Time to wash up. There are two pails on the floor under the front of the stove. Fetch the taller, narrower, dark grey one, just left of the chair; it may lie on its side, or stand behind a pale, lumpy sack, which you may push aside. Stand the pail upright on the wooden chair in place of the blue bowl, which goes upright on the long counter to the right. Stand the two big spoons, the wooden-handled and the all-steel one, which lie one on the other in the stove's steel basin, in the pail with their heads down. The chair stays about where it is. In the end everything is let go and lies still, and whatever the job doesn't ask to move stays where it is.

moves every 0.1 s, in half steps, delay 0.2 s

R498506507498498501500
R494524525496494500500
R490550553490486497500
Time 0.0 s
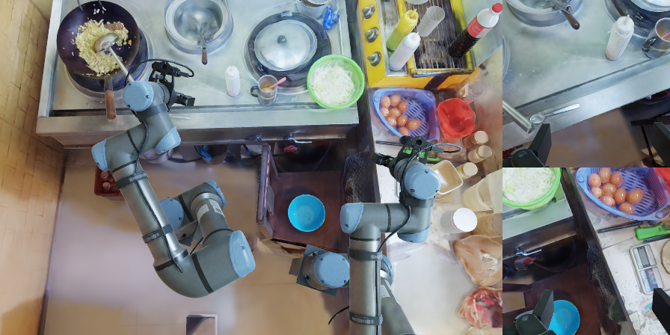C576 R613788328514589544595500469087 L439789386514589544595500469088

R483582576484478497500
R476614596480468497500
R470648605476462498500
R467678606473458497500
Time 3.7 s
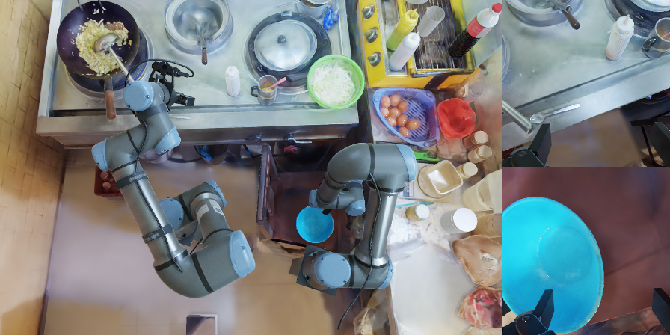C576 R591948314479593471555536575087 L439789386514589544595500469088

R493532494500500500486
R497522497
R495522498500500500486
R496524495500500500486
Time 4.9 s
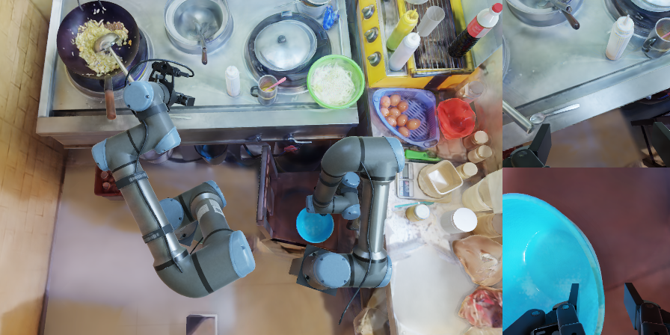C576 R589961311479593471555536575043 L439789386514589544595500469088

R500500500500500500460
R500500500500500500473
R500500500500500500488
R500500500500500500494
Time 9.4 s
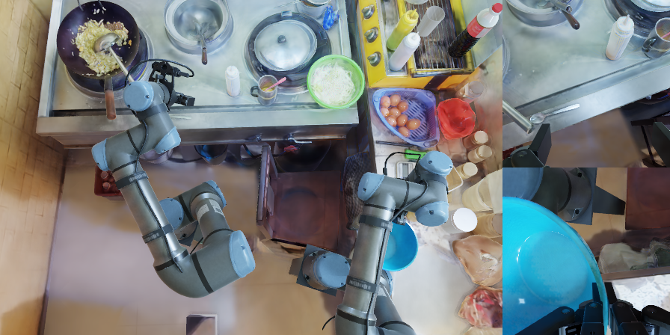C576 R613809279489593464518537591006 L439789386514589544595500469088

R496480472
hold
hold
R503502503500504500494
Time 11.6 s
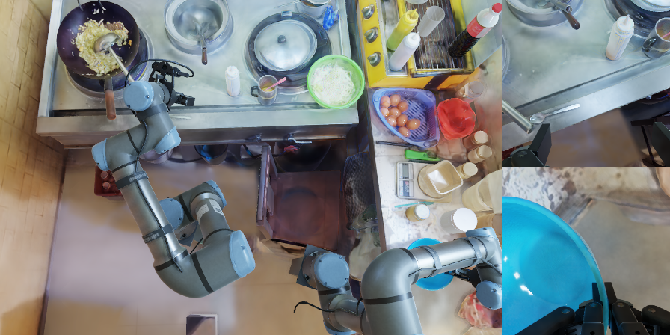C576 R677852238469594516584535459006 L439789386514589544595500469088

R513550414501538502494
R507530449500524500494
R502514476500510500494
R500504496
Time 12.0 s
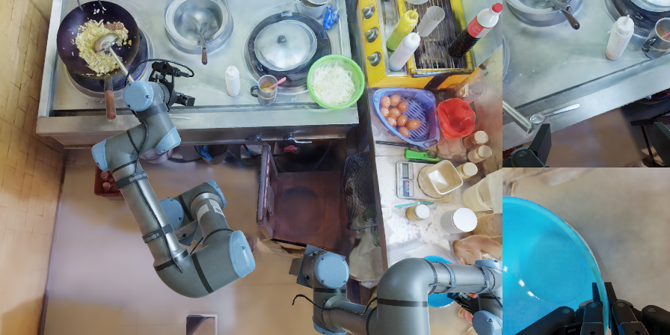C576 R682864218474593525566536434006 L439789386514589544595500469088

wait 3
R500502500
R500504500
R500506500
R500506500
R500506500
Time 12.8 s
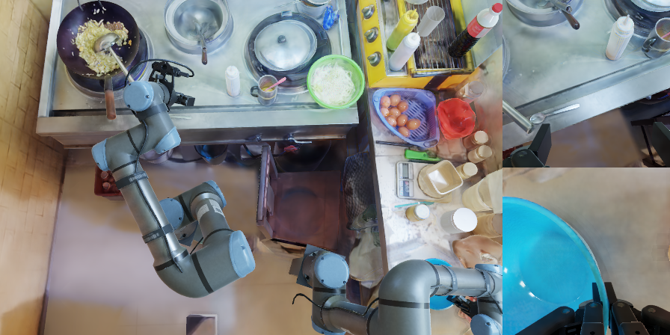C576 R682865217475593526566536434006 L439789386514589544595500469088

R498506501
R497506499
R497506499
R500506500
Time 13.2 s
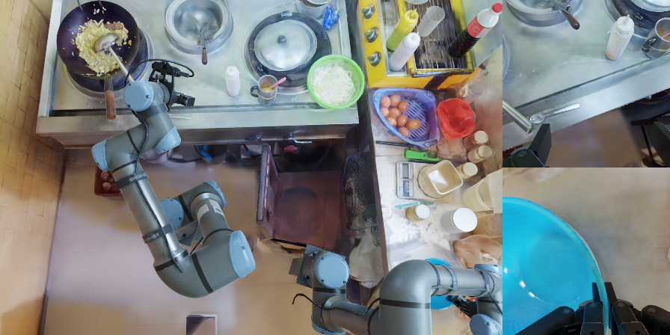C576 R682865217475593526566536434006 L439789386514589544595500469088

R500506500
R500506500
R500506500
R498508501
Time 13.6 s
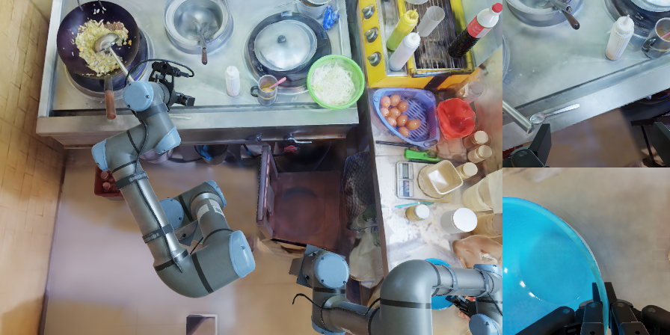C576 R682866217475593526566536434006 L439789386514589544595500469088

R500500500
hold
R500498500
hold
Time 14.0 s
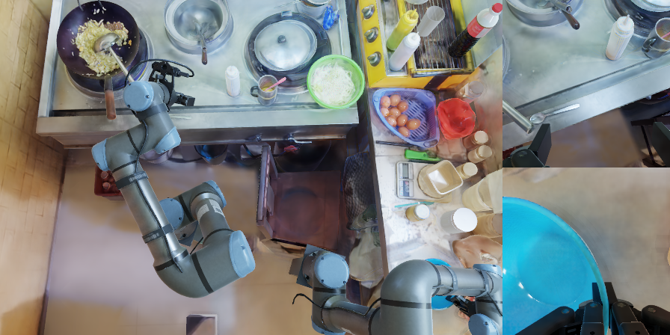C576 R682867217475593526566536434006 L439789386514589544595500469088

hold
R500498500500500500538
R500498500500500500538
R500500500500500500538
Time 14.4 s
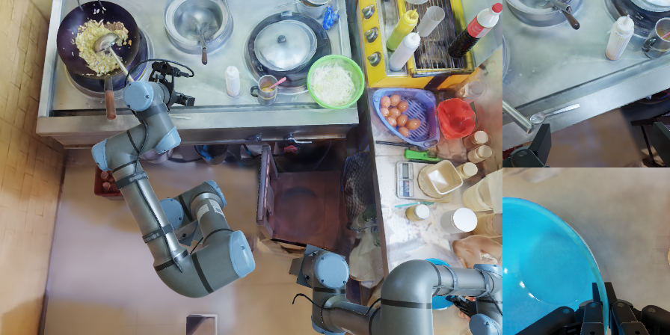C576 R682866217475593526566536434006 L439789386514589544595500469088

R500500500500500500526
R500500500500500500514
hold
hold
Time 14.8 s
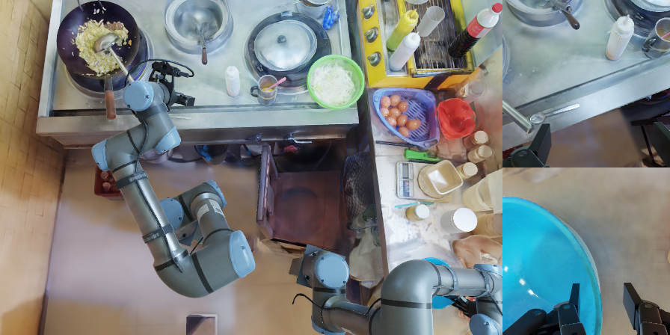C576 R682866217475593526566536434043 L439789386514589544595500469088

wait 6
R505480496
R511462494
R516434490
R517424487
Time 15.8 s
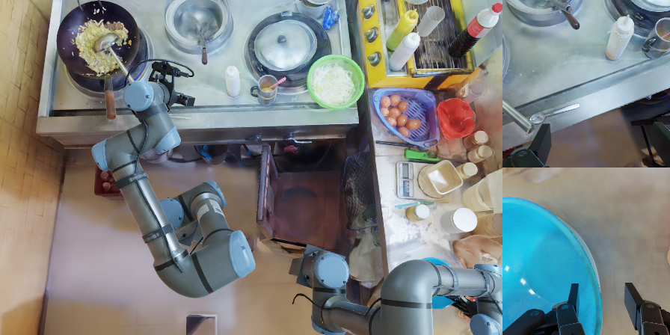C576 R682865217475593526566536434044 L439789386514589544595500469088

R516406486
R513398484
R507390485
R503390486
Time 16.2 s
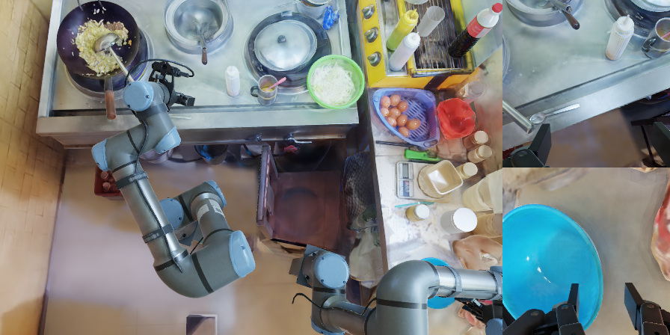C576 R685851215474593526566536434044 L439789386514589544595500469088

R499430492
R499470496
hold
hold
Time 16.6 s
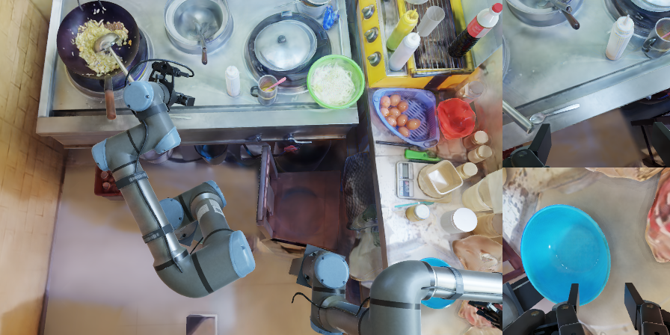C576 R686834213475593526566536434044 L439789386514589544595500469088

hold
L492506503497498499500
L473526508492488495500
L444556516483476489500
L411590520475462484500
L386620514468450478500
L365644503462440471500
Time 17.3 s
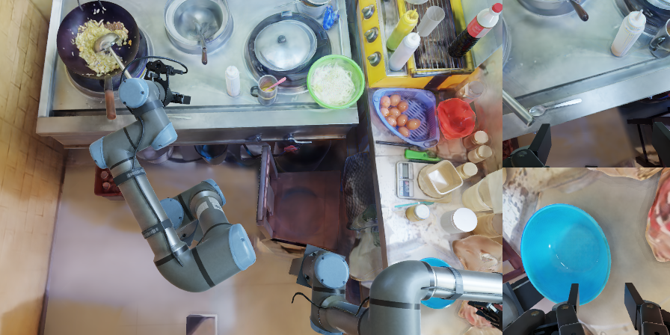C576 R686834213475593526566536434044 L431797388514592538598493481088

L353664482455430465500
L346678458451422458500
L353688430449414453500
L369690403447410449500
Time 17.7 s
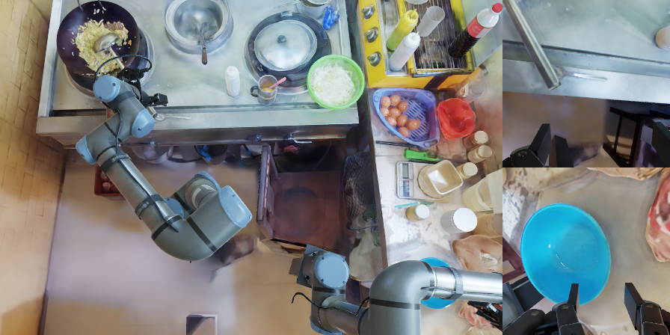C576 R686834213475593526566536434044 L409821387520595522595476520088

L395688381448406445500
L426680363446406441500
L460664357449406436500
L494644362452408432500
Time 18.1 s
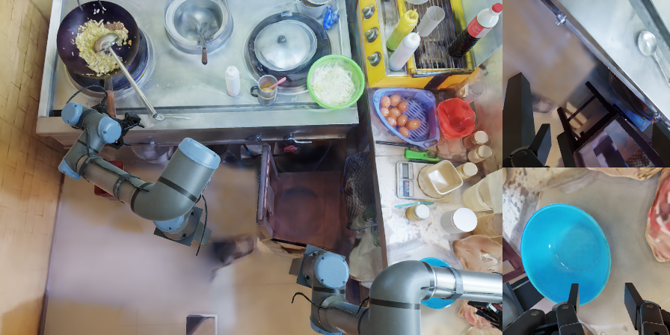C576 R686834213475593526566536434044 L386855369542590508556466576088

L524620374455412429500
L548596393460418427500
L564572413465424428500
L575548436472430429500
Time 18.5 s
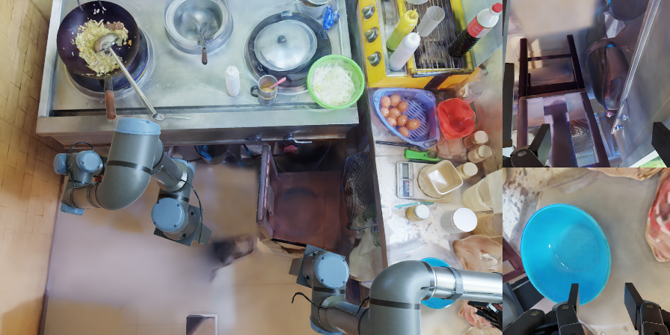C576 R686834213475593526566536434044 L387883342574565520485488598088

L576526457477436432500
L571508478483444436500
L559494493487454441500
L548488504492462450500
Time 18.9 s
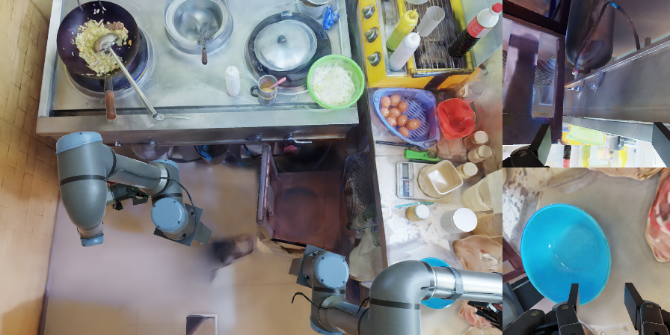C576 R686834213475593526566536434044 L400889333582535545447518583088

L537484508496470459500
L526484507498478471500
L515488505499488481500
L507494502501494491500
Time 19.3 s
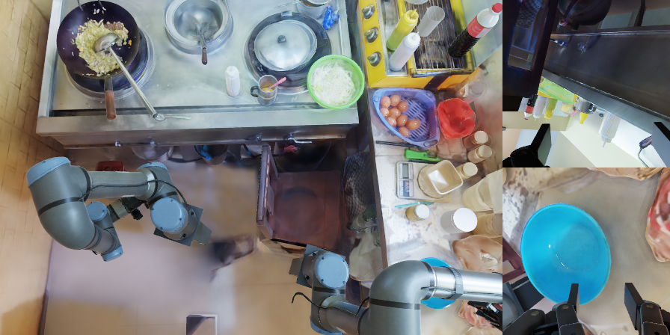C576 R686834213475593526566536434044 L407887334579516559439535571088

hold
hold
hold
hold
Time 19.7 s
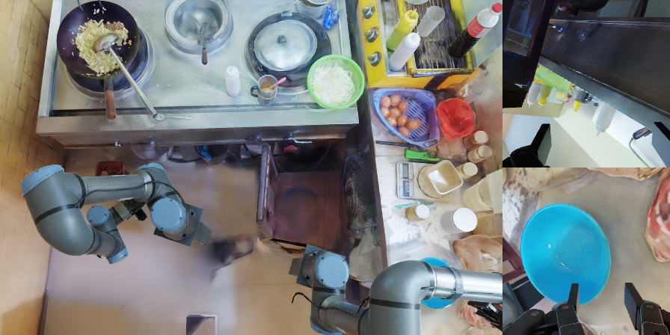C576 R686834213475593526566536434044 L408886334577512563438539568088

L499506498498502501500
L491522488494506502500
L481546473491514505500
L469574456486520507500
L458600443481526511500
L444626435475532513500
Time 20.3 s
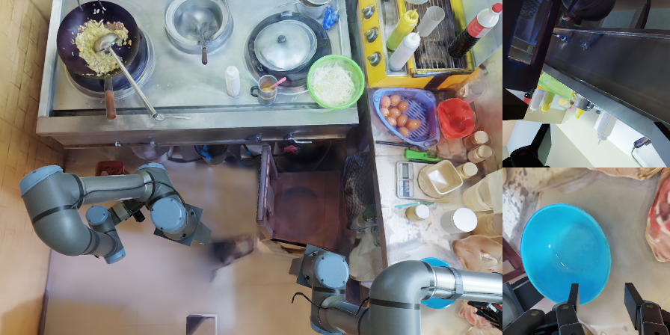C576 R686834213475593526566536434044 L406891331580516558441540570088

L430652430471536519500
L416676427467540521500
L401698428463542526500
L390718434460544530500
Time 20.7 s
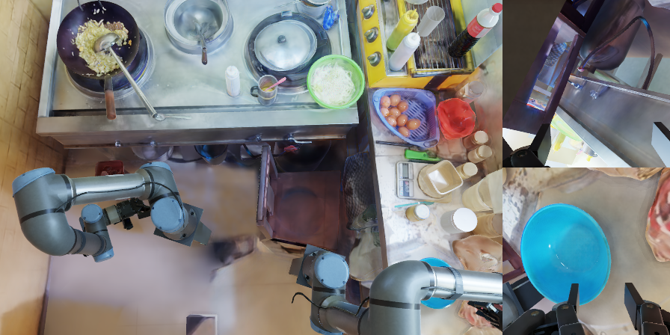C576 R686834213475593526566536434044 L395915320587532537452547574088

L379734444457546535500
L375744456457544539500
L372752470456544544500
L376754486458542549500
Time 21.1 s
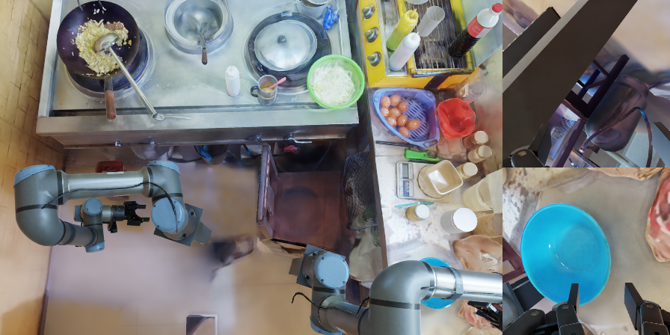C576 R686834213475593526566536434044 L375955308584554502462557573088

L384752502460542553500
L397744516461538557500
L414732527464536560500
L432714536468532565500
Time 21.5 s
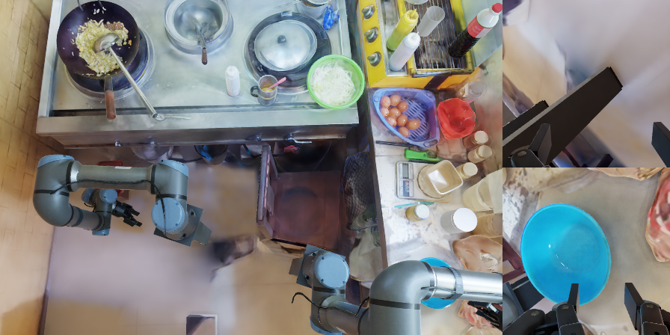C576 R686834213475593526566536434044 L352999306559573465461564567088

L456692542474530567500
L479668542478526568500
L501646538484524566500
L522620530489520564500
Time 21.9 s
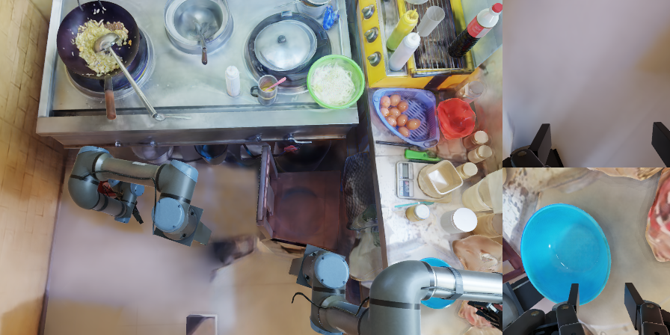C576 R686834213475593526566536434044 L340999313512579440447556564088

L540596522493518562500
L552574513496516559500
L558554502501514555500
L560538495503512550500
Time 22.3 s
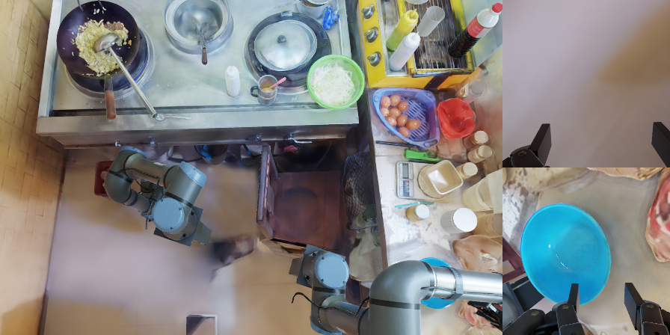C576 R686834213475593526566536434044 L346999318473572436437536568088

L559524487505510543500
L556514484505508537500
L547506483506506528500
L535502485506504521500
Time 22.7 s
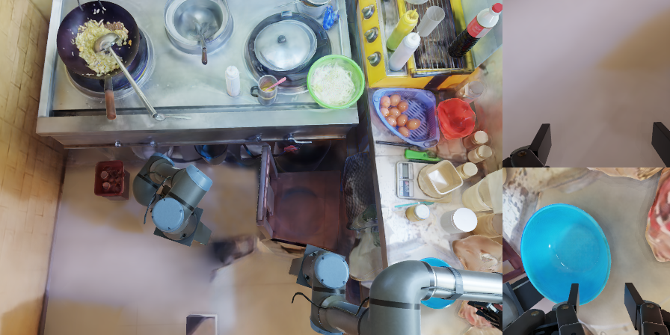C576 R686834213475593526566536434044 L355999316452564440434518573088

L520500491504502511500
L509500497502502506500
hold
hold
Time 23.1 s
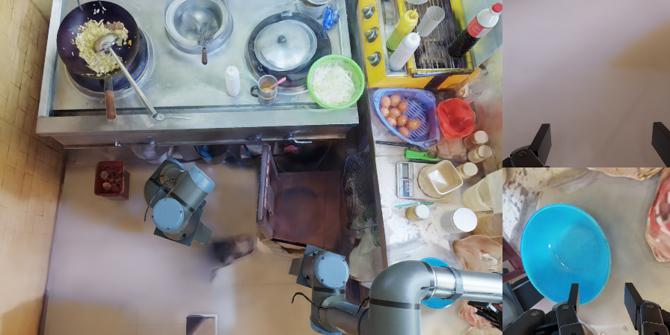C576 R686834213475593526566536434044 L361999314443560443434508575088

hold
hold
L500498511503502503500
L502496540513508506500
L507492583528518511500
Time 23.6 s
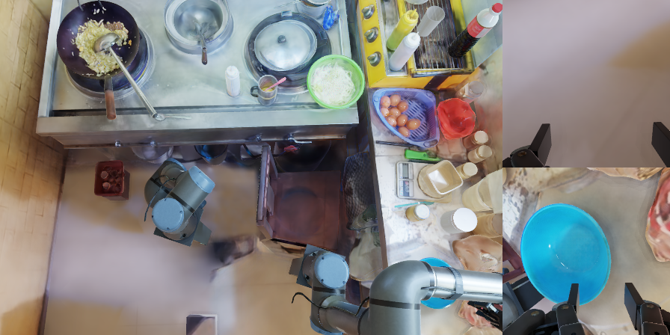C576 R686834213475593526566536434044 L361999314442559444435507575088

L520486629542528515500
L541478668555536516500
L570466696564544513500
L603454711573550507500
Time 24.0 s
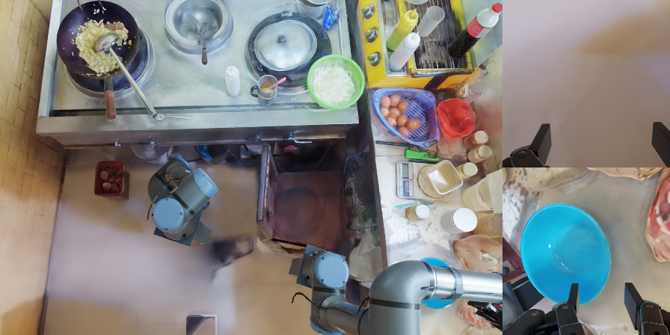C576 R686834213475593526566536434044 L364999330432563463444488582088

L643440714578556499500
L681426704579558490500
L713414680576562481500
L732406645571562474500
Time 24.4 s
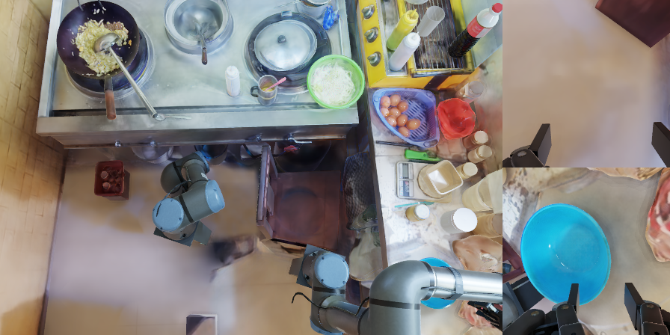C576 R686834213475593526566536434044 L384999367427566517472448581088

L737404605563560468500
L725408567552554468500
L697418536540548470500
L652436514530538476500
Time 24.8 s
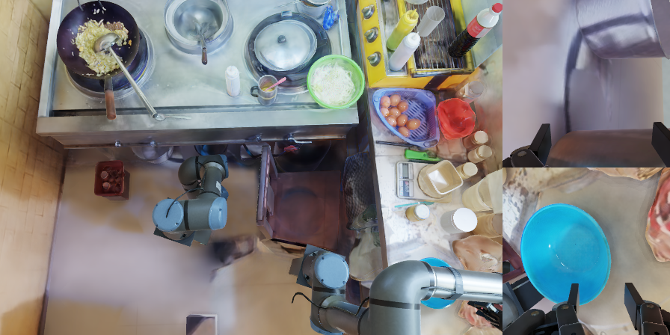C576 R686834213475593526566536434044 L425999391454557568488420559088

L595458503518524485500
L541480502508510493500
L510494503
L501498504
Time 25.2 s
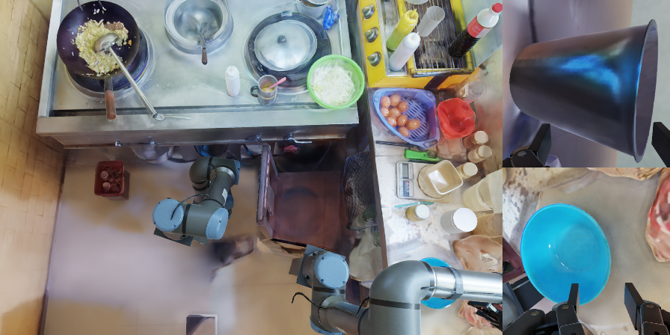C576 R686834213475593526566536434044 L450999394478548585488412547088

L501498504
hold
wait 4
L492504507
L484510514
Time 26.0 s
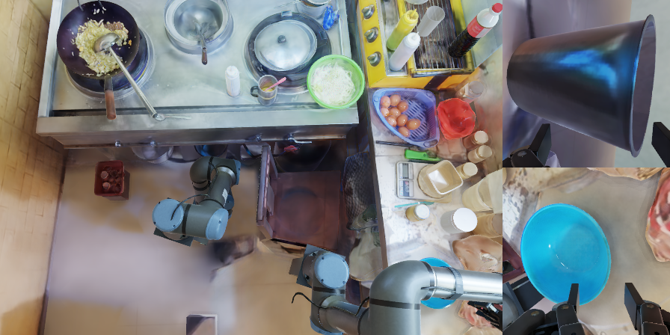C576 R686834213475593526566536434044 L451999394478548585488412546088

L478512521
L482516521
L487516524
L492518524
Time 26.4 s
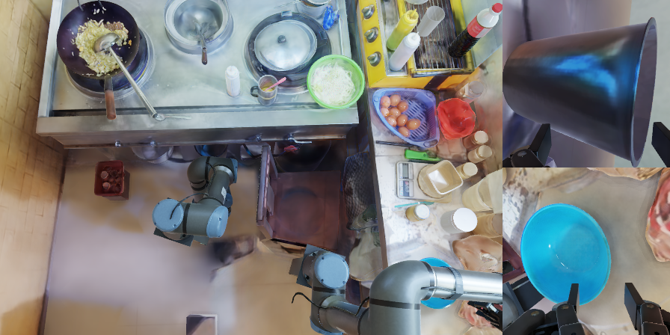C576 R686834213475593526566536434044 L449999398478548585488412546088

L495514515
L495516515
L493518515
L491522522
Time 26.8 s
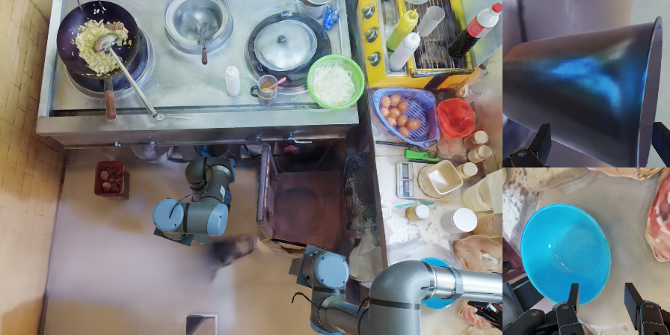C576 R686834213475593526566536434044 L447999402478548585488412546088

L494516513
L501508491496500501483
L505502473494500500483
L508500469493500498484
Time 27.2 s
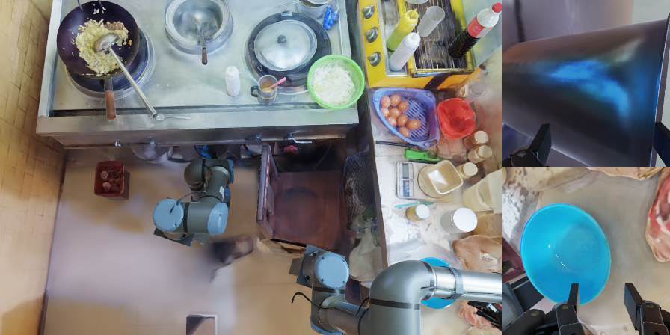C576 R686834213475593526566536434044 L446999405478548585488412546087

L507502474492500496489
L507504468490500497491
L505502473491500499491
L506508470491500499492
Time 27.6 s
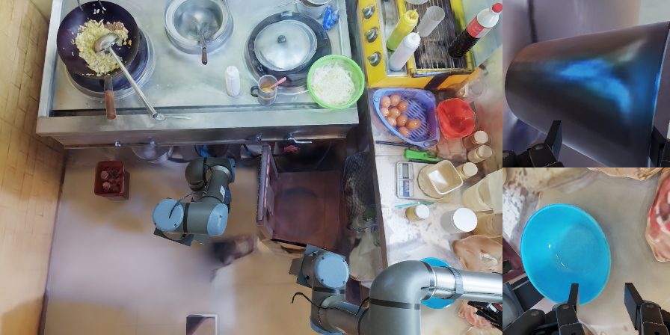C576 R686834213475593526566536434044 L448999400479552583486414550063

L506506470491500499492
L507506474493500498492
L507506474491500499493
L507508474492500496493
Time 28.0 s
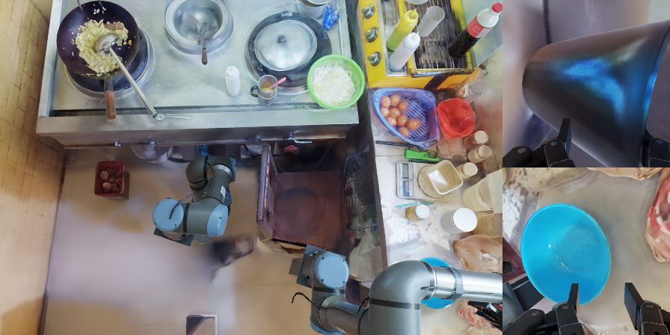C576 R686834213475593526566536434044 L449999395479556580486417554054

L506508475492500496493
L506510476493500498494
L506510476491500499494
L506510476493500498494
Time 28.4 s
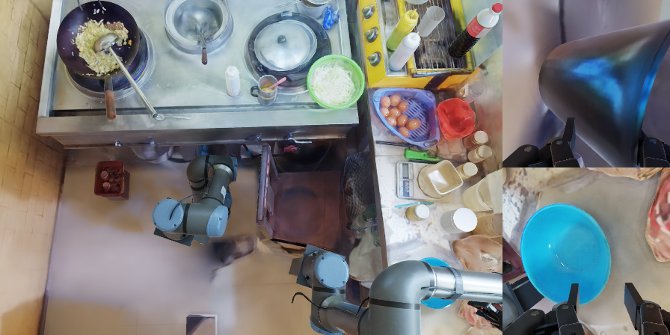C576 R686834213475593526566536434044 L450999390480560577485420558047

L505512479493500498494
L506514476493500498494
L506514475491500499495
L504514475492500496494
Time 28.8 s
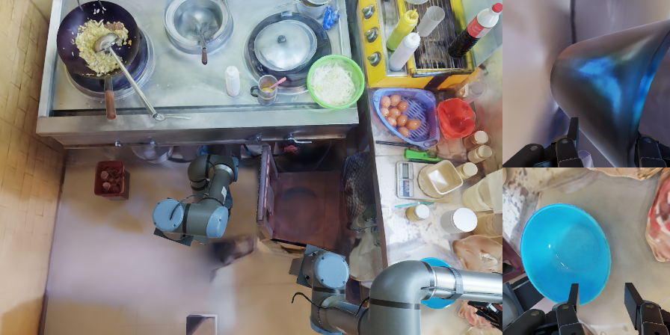C576 R686834213475593526566536434044 L451999387481563575484423561039

L506516476492500496495
L506514481493500498494
L505516479491500499495
L503516480491500499495
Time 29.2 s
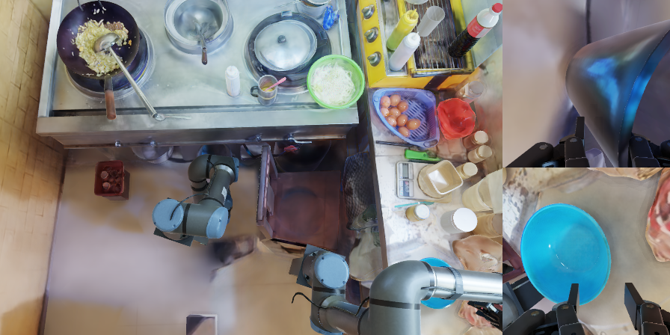C576 R686834213475593526566536434044 L452999383482567572483426565030

L503512486493500498495
L502512489495500498495
L502514489495500498495
L503518486493500498495
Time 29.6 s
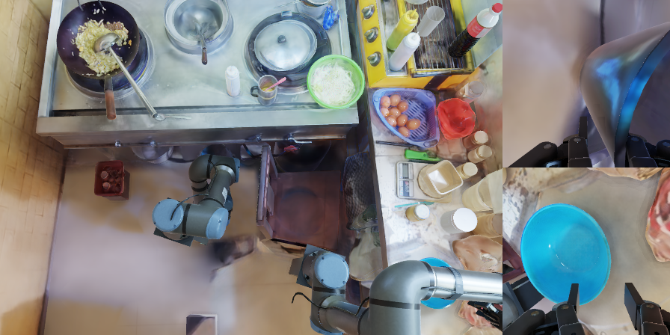C576 R686834213475593526566536434044 L453999380482571568482429569025

L501514487
L501508491497500499480
L500502496500500500480
L499502496500500500481
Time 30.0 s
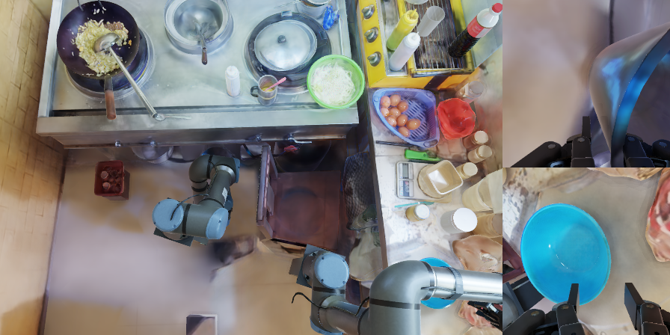C576 R686834213475593526566536434044 L453999378483573566482432571019

L499502496500500500495
L499502498500500500495
L501502497500500500495
hold
